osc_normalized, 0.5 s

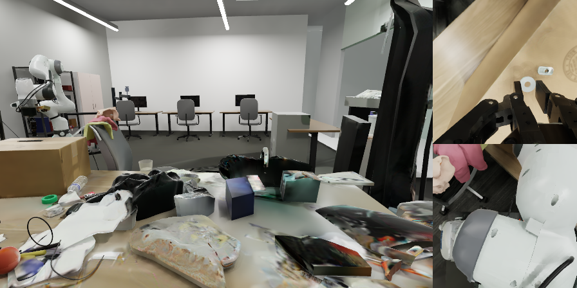R 512 -156 289, 8 1 -100, 98 19 8, 18. Camera 2338 -58 540, -79 58 -22, 59 80 0

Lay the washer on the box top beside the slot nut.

[0.003, -0.004, -0.001, 0.000, 0.000, 0.000, 1.00]
